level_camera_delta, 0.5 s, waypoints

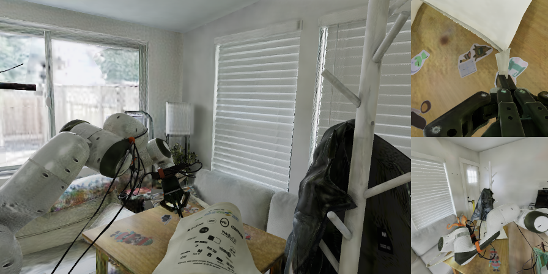R -76 462 1045, 38 66 -65, -92 34 -19, 3. Camera 506, 1 14 99, 100 -4 0

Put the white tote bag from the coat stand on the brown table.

R500501505500499499497
